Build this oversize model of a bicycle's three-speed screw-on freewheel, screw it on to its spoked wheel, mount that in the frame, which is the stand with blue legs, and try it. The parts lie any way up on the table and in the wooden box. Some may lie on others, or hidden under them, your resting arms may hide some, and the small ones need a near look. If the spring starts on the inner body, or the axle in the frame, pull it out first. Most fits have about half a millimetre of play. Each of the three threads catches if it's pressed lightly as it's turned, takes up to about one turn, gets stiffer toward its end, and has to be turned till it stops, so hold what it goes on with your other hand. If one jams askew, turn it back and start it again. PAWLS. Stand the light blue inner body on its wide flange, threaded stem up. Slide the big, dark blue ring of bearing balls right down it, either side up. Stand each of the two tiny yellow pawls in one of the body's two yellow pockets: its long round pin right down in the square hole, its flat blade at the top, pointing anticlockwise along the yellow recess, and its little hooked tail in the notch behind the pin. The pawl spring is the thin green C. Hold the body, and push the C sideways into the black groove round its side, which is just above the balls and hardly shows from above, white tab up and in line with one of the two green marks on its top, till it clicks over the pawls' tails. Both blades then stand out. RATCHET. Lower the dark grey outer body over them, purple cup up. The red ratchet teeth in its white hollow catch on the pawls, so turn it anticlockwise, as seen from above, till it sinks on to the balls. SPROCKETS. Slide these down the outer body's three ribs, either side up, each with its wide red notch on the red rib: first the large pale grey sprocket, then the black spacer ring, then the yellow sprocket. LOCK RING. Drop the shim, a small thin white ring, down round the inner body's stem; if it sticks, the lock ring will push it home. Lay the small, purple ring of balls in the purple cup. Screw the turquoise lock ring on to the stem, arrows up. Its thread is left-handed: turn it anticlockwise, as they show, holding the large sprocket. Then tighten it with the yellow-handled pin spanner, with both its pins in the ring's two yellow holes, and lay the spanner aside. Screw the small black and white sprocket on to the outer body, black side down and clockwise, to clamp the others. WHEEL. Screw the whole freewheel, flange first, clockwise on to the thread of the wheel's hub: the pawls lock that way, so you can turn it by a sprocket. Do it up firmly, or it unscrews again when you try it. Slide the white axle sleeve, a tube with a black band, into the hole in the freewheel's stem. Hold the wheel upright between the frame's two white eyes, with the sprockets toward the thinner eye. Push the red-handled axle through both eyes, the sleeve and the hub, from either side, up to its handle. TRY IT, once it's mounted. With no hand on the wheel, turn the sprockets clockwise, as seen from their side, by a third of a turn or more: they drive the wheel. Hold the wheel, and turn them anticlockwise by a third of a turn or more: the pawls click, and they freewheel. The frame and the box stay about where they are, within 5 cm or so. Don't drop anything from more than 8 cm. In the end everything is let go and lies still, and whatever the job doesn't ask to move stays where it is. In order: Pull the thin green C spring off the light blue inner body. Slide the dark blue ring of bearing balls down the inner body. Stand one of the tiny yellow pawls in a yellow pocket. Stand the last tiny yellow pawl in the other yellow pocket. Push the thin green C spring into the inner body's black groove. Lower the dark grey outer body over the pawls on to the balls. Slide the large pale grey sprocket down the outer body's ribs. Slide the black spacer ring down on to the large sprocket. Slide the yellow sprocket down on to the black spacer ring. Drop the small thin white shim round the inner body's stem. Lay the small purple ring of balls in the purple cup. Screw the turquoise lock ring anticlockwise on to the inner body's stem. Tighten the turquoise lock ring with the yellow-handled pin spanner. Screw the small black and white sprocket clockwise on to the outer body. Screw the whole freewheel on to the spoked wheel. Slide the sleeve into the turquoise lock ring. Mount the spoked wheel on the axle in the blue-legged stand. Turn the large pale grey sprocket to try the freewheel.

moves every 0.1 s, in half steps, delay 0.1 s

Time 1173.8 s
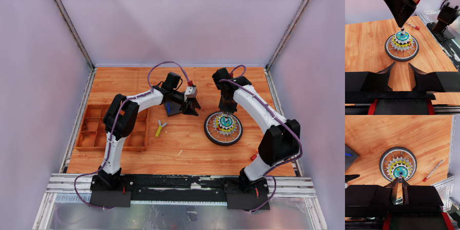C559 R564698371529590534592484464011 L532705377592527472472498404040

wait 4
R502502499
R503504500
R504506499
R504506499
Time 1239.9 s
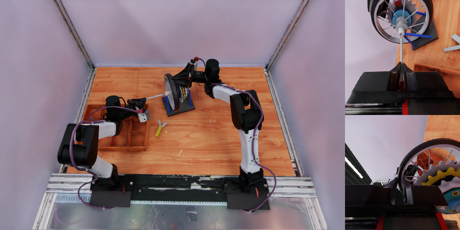C559 R496679407402500518499600495017 L464701393577521560516585450008

L514500502
L514500505
L510500507
L512502506
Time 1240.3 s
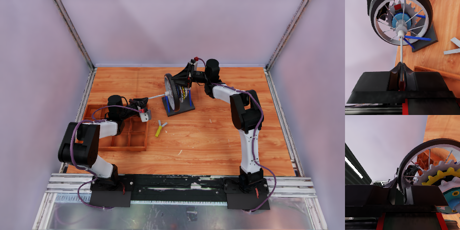C559 R496679407402500518499600495017 L467701393578521560515585450008

L514504505
L511502504
L514502505
L515502506
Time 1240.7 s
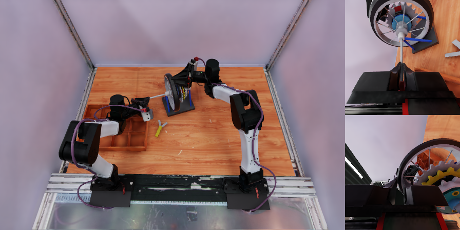C559 R496679407402500518499600495017 L469701394578520560515585450008

L514502505
L514502505
L514502505
L514502505
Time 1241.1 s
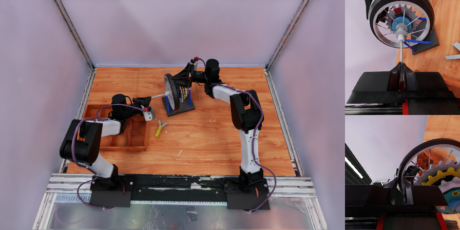C559 R496679407402500518499600495017 L471701394578521560515585450008

L515502506
L516502505
L514502505
L515502506
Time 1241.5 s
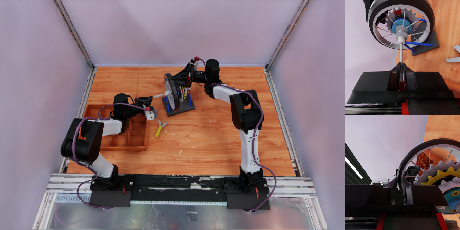C559 R496679407402500518499600495017 L473701395578521560515585450008

L516502505
L515502506
L514502505
L515502506
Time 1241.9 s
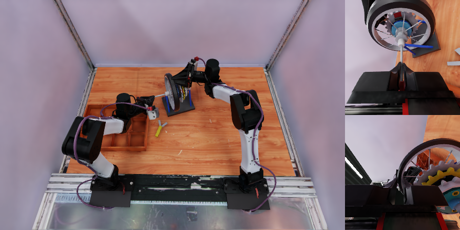C559 R496678407402500518499600495017 L475701396578521560515586450008

L514502505
L510502503
L504502502
hold
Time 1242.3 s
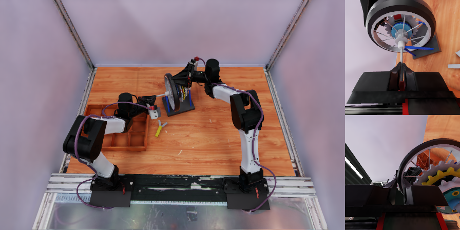C559 R496678407402500518499600495017 L477701396578521560515586451008

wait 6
L498502501500500500530
L498502501500500500530
L499502498500500500526
L499502498
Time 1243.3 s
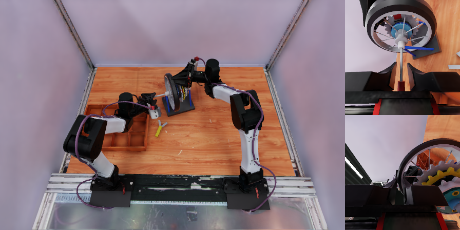C559 R496678407402500518499600495017 L477701397577521560515585450036

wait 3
L473500488
L447502480
L426502469
L416496463
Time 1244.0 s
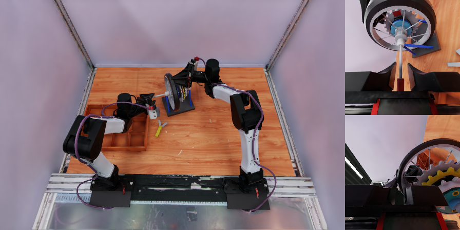C559 R496678407402500518499600495017 L473702396576521561517585450037

L423492456503508500500
L433500453501512502500
L457510457497514502500
L465512461493512498496
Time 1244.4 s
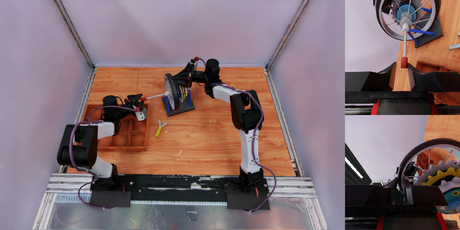C559 R496678407402500518499600495017 L459700394575519564519586452037

L471512462489512496500
L476512465489510496500
L484510469479506486487
L499510473469506476487
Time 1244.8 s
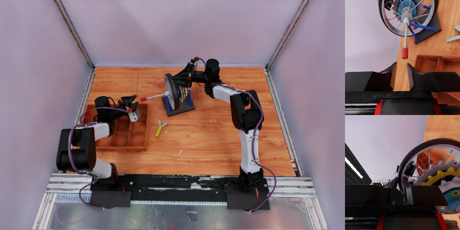C559 R496678407402500518499600495017 L453699392576518563521584450032

L502512476459504466480
L498508481454500460488
L499504486453500458483
L499502488451500457491
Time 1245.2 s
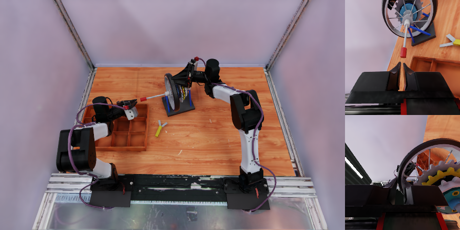C559 R496678407402500518499600495017 L453700390577517561532572439007

L500498493453500458500
L498498494453500458500
L500496493453500458500
L498496494451500457500
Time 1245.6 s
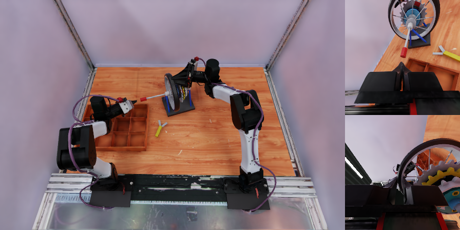C559 R496678407402500518499600495017 L452700390579515560546551427000

L497498492451502457500
L498496494453502458500
L498496494453502458500
L500494493454502460500
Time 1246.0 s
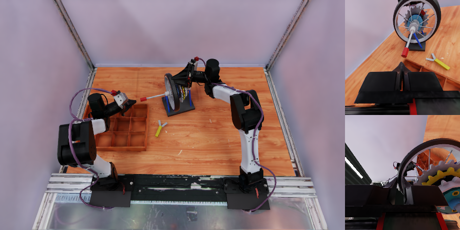C559 R496678407402500518499600495017 L451700390580513559555524420000

L500494493454504460500
L498496494454504460500
L498496494454504460500
L498496494452504461500
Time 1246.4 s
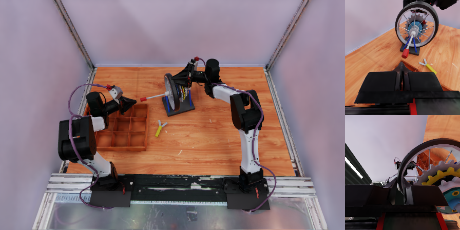C559 R496678407402500518499600495017 L451700391581510558558496419000

L498494494452504461500
L499492496452504461500
L499494496452504461500
L498496494452504461500
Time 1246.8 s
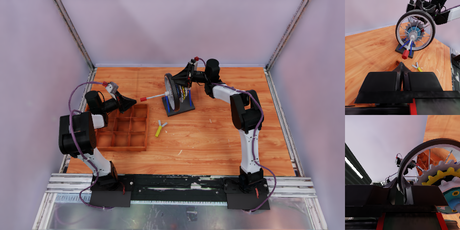C559 R496678407402500518499600495017 L451701391582508556555467423000

L498494494454504463500
L498494497455504464500
L498492497455506464500
L499494498453506465500
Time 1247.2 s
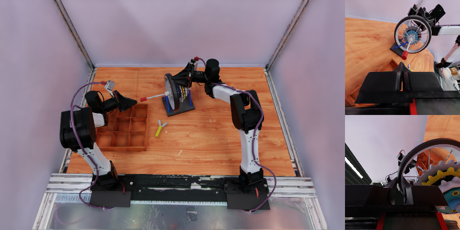C559 R496678407402500518499600495017 L451701392584506555547441434000

L498494497453506465500
L498494497453506465500
L498496494453506465500
L498496497452506467500
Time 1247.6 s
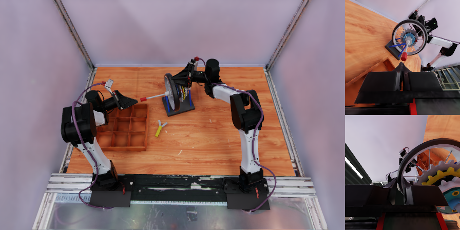C559 R496678407402500518499600495017 L451701392585504553535421449000

L498496497452506467500
L498494497453506468500
L498496497453506468500
L498498497451506469500
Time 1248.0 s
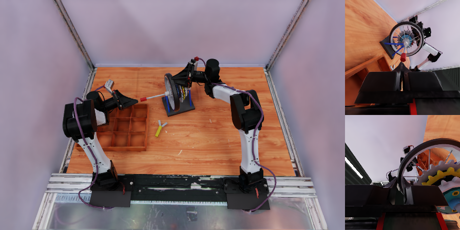C559 R496678407402500518499600495017 L452702393586502551520407470000

L498496497465504477500
L496494495479504486500
L496494495490504493500
L496498495
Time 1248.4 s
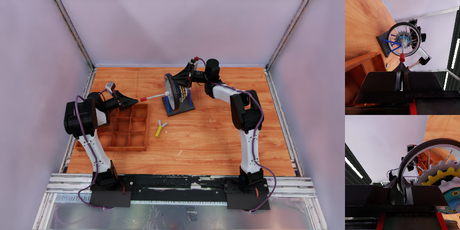C559 R496678407402500518499600495017 L452702393587501550509401486000

L496500495
L495502496
L495502496
L494502499
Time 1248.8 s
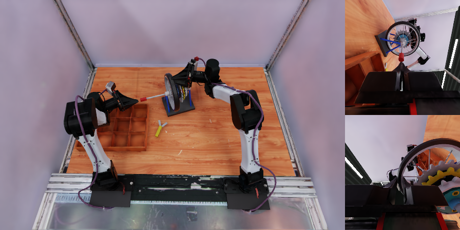C559 R496678407402500518499600495017 L452701392587501549508401487000

L497502500
hold
hold
hold
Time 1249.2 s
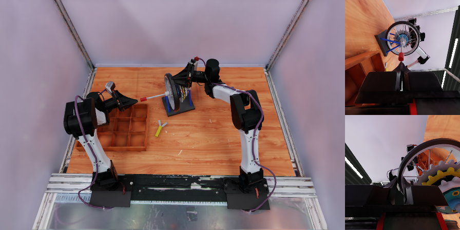C559 R496678407402500518499600495017 L452701392587500549508401487000

hold
hold
L504506499501498502500
L509508498
L514506499
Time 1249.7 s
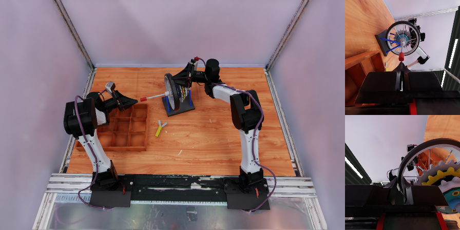C559 R496678407402500518499600495017 L452701392587501548508401488000

L518508501
L517508502
L522506503
L524506505
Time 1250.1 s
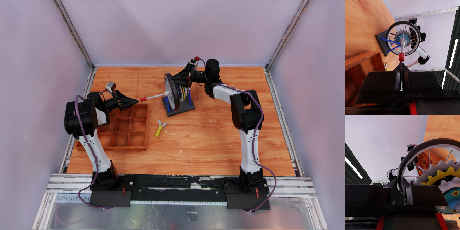C559 R496678407402500518499600495017 L453702392587501548508401487000

L524506505
L525504506
L523504507
L523504507
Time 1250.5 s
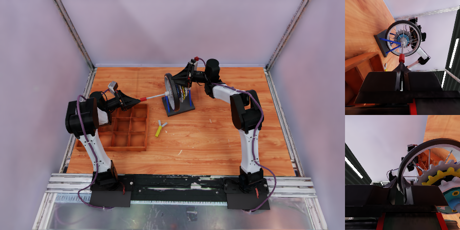C559 R496678407402500518499600495017 L455702393588501548508401488000

L525504509
L529502508
L527502509
L527500509
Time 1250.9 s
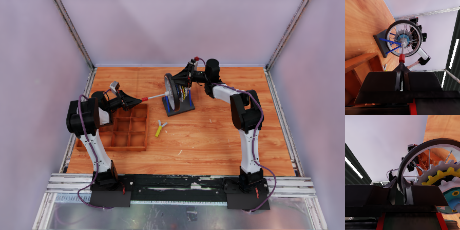C559 R496678407402500518499600495017 L457702393588501548508401488000

L526500511504496502500
L526500511504496502500
L527500512504496502500
L528500514
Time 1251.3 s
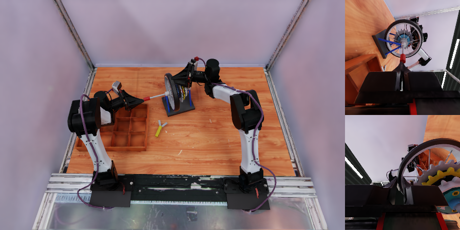C559 R496678407402500518499600495017 L460702394588501548508401488000

L525498513
L525498513
L524498515
L524498515
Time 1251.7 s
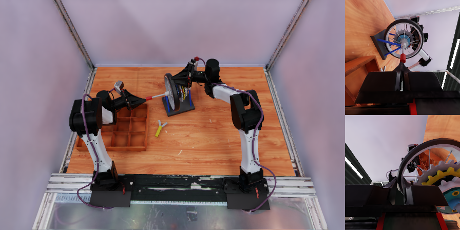C559 R496678407402500518499600495017 L462702394588502548508401488000

L527500515
L527500515
L524500515503494500500
L524498515503494500500
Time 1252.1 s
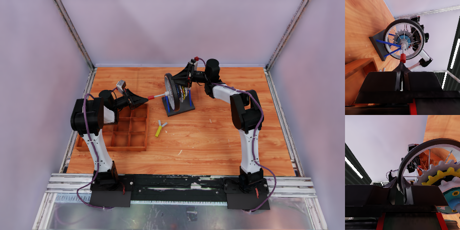C559 R496678407402500518499600495017 L465703395588502548508401488000

L524498515503494500500
L524496515
L527496515
L527496515
